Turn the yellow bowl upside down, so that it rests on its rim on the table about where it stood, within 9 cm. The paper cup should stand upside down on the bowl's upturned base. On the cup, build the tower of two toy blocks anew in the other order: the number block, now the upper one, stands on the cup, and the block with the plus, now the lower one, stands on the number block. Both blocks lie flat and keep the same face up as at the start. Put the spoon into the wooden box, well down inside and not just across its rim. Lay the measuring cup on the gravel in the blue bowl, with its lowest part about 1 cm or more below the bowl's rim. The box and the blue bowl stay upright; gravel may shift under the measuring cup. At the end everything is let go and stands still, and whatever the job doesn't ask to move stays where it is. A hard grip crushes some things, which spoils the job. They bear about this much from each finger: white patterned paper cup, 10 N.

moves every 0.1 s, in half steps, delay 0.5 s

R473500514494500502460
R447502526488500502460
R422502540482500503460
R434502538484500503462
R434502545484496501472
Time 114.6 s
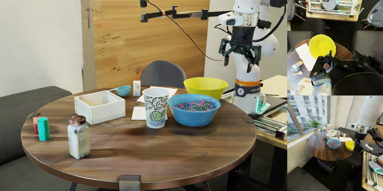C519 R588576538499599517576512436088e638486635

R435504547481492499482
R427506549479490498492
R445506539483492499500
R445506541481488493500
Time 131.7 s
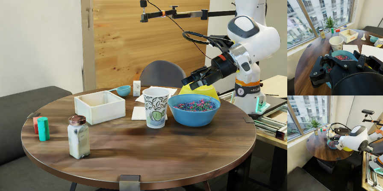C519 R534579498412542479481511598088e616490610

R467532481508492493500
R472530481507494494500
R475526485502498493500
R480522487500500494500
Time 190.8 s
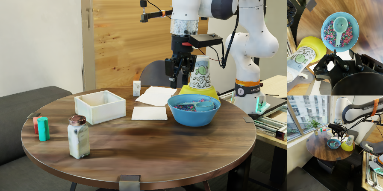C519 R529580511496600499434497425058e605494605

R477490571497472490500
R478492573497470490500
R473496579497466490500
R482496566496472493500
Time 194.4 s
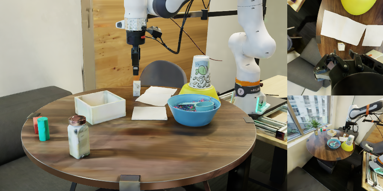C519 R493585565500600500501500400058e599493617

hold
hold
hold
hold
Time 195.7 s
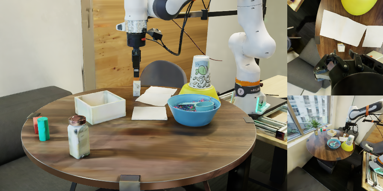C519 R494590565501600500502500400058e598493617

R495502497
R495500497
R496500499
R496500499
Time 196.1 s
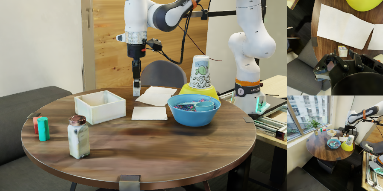C519 R494599565501600500502500400058e596495616

R498502499501502502460
R498502499501502502460
R499502498500500500460
R500502500502500499460
R500500500502502499466
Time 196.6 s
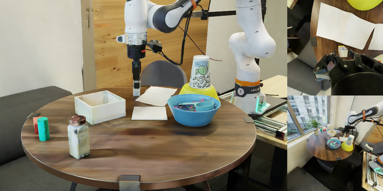C519 R494599565501600500502500400058e596495616

R500500500502502499470
R500500500502502499470
R500500500502502499470
hold
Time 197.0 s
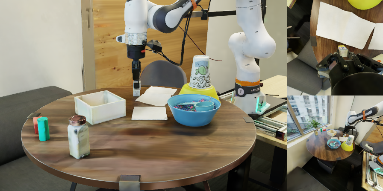C519 R493599565500600500502500400031e596495616

hold
hold
hold
R500476500
R500450500
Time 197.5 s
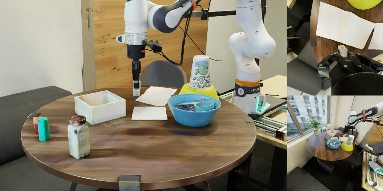C519 R493599565500600500501500400031e596495616

R521414494501500502490
R541384490501500504490
R571368485501504510490
R589362484500506515490
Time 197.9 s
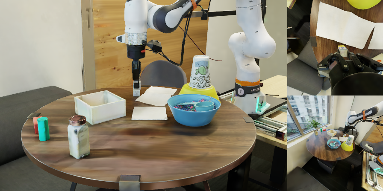C519 R493599565500600500500500400031e596494616

R606370485502510520490
R618382490501512523490
R625396494501514525490
R630406495499516525490
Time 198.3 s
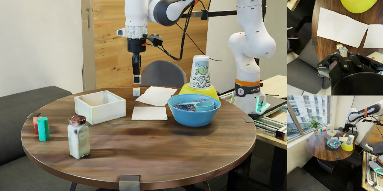C519 R496588562499600500500500400031e601493618

R623424499500518521490
R615438501499516517490
R604450505498516515490
R597460504498516509490
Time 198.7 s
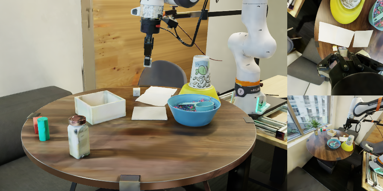C519 R509569556489599499494499400031e614488623

R597464503499516504490
R596468499499514502490
R597476496498512494490
R594486495498512488490
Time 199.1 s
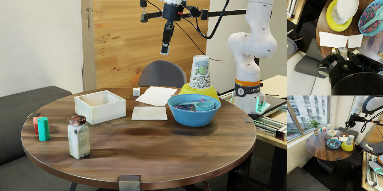C519 R525558552480598499486496401031e629486630

R586492495497510482490
R574496495497508482490
R553496497496506487490
R544500495495504485490
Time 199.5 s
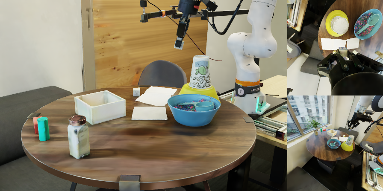C519 R537553549478598501478496402031e636486634

R538504495497504484490
R536506495497504482490
R534506494497502484490
R531506493497502484490
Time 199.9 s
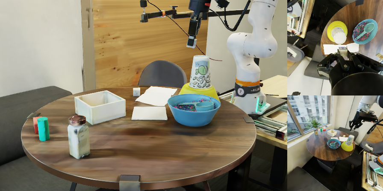C519 R548552548485599501473497404031e639486636

R529506491497502484490
R526506490497502484490
R522504491497502484490
R516500491497500488490
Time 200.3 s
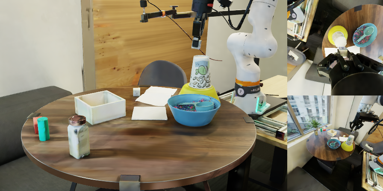C519 R552554548491600501471499404031e639486636

R512496492497500490490
R508492493498500492490
R509492495498500494490
R509492495496500495490
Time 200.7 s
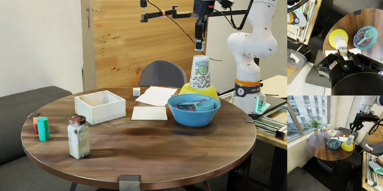C519 R555556548496600501470500405031e638486635

R509492495496500495490
R507494496
R504494499
hold
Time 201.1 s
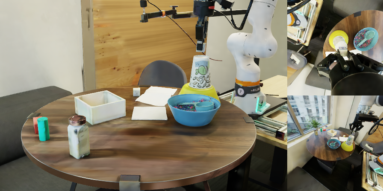C519 R555556547498600502470501405031e638486635

hold
hold
hold
hold
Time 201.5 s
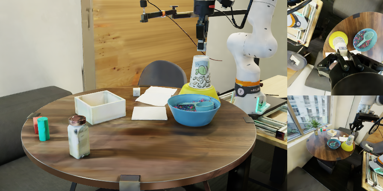C519 R556555547500600500469500405031e637486635

R499514502
R499528502
R499534502
R499538502
R496530501
R496522499
R495516497497498503490
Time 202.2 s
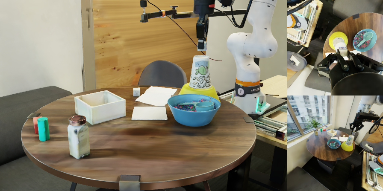C519 R556555547501600500469501405031e637486635

R495510497495498506490
R495510497495498506490
R495510497495498506490
R496508499497498503525
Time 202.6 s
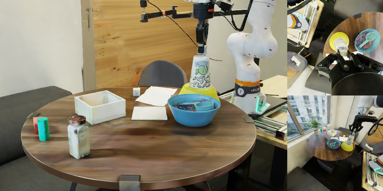C519 R557559547502600502469503405031e636486635

R498508501497498503525
R499504502499498502525
R501500504499498502517
R501498504499498502507
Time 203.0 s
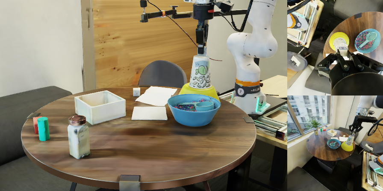C519 R556560547502600501469502405031e636486634

R501496504
R501498504
hold
hold
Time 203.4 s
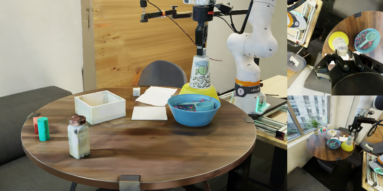C519 R556561546501600501470501405056e637486635

hold
hold
hold
R498464499
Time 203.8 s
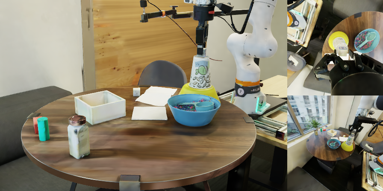C519 R556560547500600500470500405055e638486636

R498430499
R471422507505498496500
R447428518511494495500
R435450521515492494500
R419490522517490493500
R412522520517490493500
R406542522517490493500
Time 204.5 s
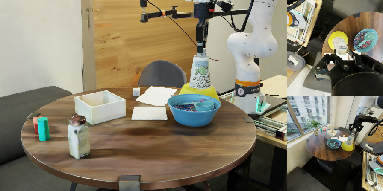C519 R556555547499600499471499404055e637486635

R426534518515492495500
R424536516512492497500
R421536515510490499500
R413542517508488500500
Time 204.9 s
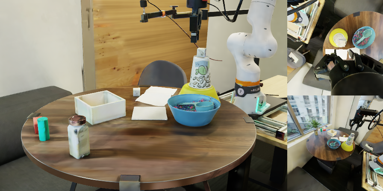C519 R547551550501600501475501403055e633486633

R425534516506490500500
R424540516506490500500
R419542516505490503500
R413548517505488503500
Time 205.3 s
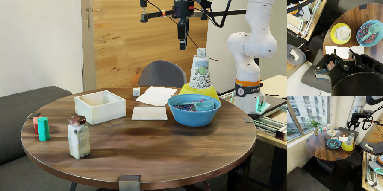C519 R538558553504600506479506402055e625486628

R427538515505492503500
R425542516504490501500
R422546517502490501500
R414552519501488502500
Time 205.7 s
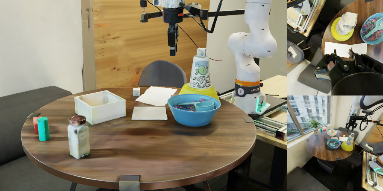C519 R528564555504600506484507401055e620487625

R427542515502490501500
R425546516501490502500
R423548515501490502500
R421550515499488502500
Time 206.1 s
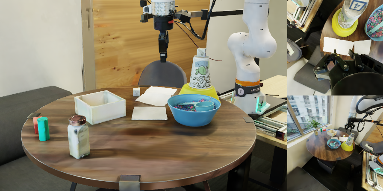C519 R519571558503600505489506401055e614488623

R431544514499490502500
R438542510498492501500
R449538505498494501500
R454534501498494501500
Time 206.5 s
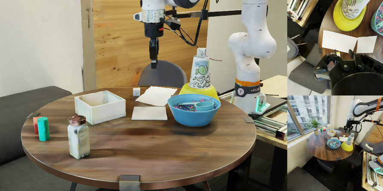C519 R510578561502600504494504400055e609489621

R460530499
R466524498498496499500
R470520498
R472518498498496499500
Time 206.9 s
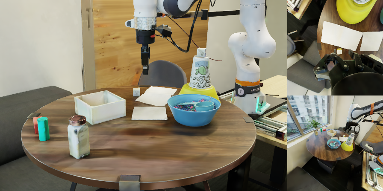C519 R502585564501600503498503400055e604491619

R474516497
R474516497
R474516497498498499500
R478514496
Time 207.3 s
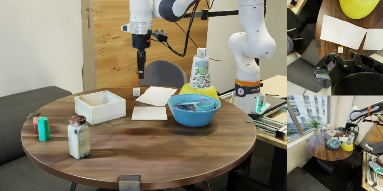C519 R498589565500600502500502400055e601492618

R482510495
R486506494
R488502493
R489502493
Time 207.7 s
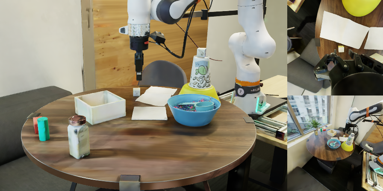C519 R496591565500600501502501400055e600493618

R490502495
R493504496
hold
hold
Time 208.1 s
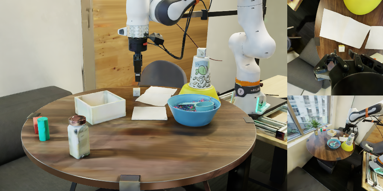C519 R495592566500600501502501400055e598493617

R504498501
R507496502
R509496502
R507496502
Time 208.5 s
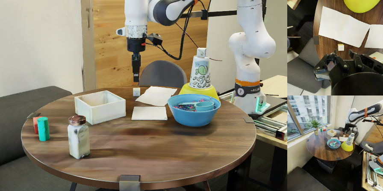C519 R493592565500600500502500400055e597494617

R507498502
R504498501
R504498501
R502498501
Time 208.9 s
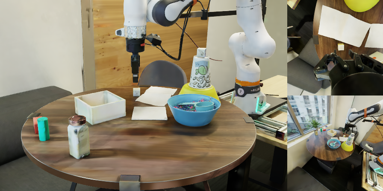C519 R493592565500600500502500400055e597494617

R502498501
R503498503
R502498501
R502498501
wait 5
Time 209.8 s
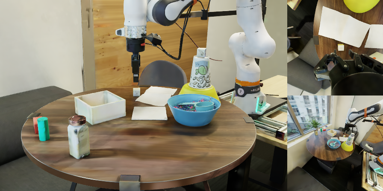C519 R493592565501600500502500400055e597494617

R502532499500496500500
R500562500500494500500
R498558499501494502500
R490564495499496502500
R486562494
R483554492
R481548493
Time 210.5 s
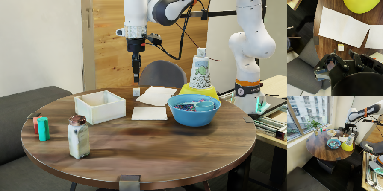C519 R495594565502600501503501400055e597494617

R481534493497498505500
R481522493497498505500
R483514492497498505500
R484510494
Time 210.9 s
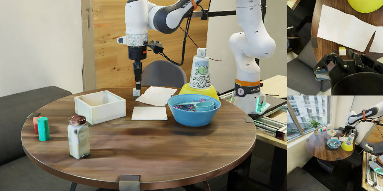C519 R496602565502600501504501400055e595495616

R484510494
R486510494
R488510493499498502460
R491508497499498502460
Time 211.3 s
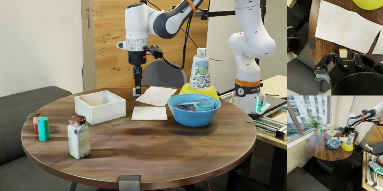C519 R495605565502600501504501400055e594496615

R493504498501500502460
R495500497500500500460
R498498499500500500468
R499498498500500500471
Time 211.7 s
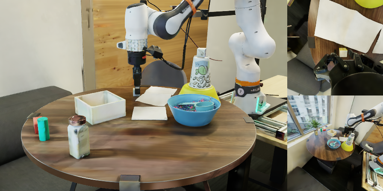C519 R494606565501600500505500400053e594496615

R499498498500500500471
R499498498500500500471
hold
hold
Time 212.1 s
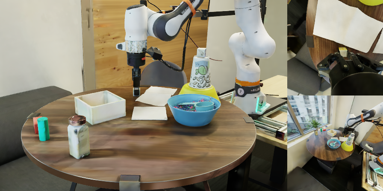C519 R493606565500600500505500400030e593496615

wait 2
R500474500
R500450500
R529416498499506502490
R563388496495510504490
R596372492493514506490
R619366494492518507490
R605406502495516504490
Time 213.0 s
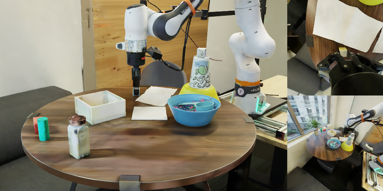C519 R492605564499600500505500400030e595495616

R609414503497518503490
R611418502496520501490
R620408496496524501490
R629398491494524502490
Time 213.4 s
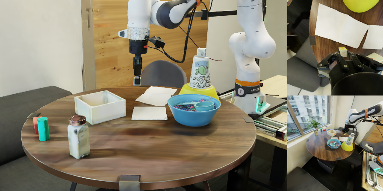C519 R497589561495600496503496400030e602492619

R634392487496524501490
R636394489498524499490
R638400486499526496490
R635406485501526496490
